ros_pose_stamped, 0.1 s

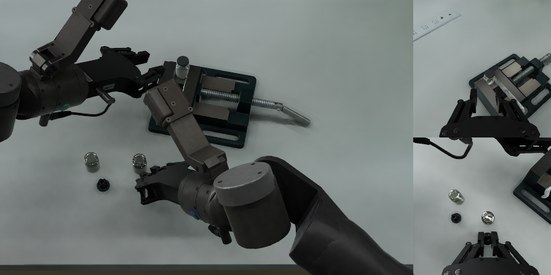R 509 54 32, 51 45 -73, 56 -82 -11, 11. L 662 59 89, 60 -65 -48, -73 -68 0, 29. Camera 155 8 735, 51 -4 -86, -1 -100 4
right_pose: {position: {x: 0.5087, y: 0.0541, z: 0.0318}, orientation: {x: -0.895, y: -0.257, z: -0.329, w: 0.158}}
right_gripper: {position: 0.0108}
left_pose: {position: {x: 0.6624, y: 0.0589, z: 0.0887}, orientation: {x: 0.788, y: -0.344, z: 0.468, w: 0.206}}
left_gripper: {position: 0.0285}

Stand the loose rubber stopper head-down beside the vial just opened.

right_pose: {position: {x: 0.5081, y: 0.0555, z: 0.0267}, orientation: {x: -0.895, y: -0.275, z: -0.328, w: 0.124}}
right_gripper: {position: 0.0043}
left_pose: {position: {x: 0.6678, y: 0.0603, z: 0.0914}, orientation: {x: 0.796, y: -0.336, z: 0.464, w: 0.194}}
left_gripper: {position: 0.0293}
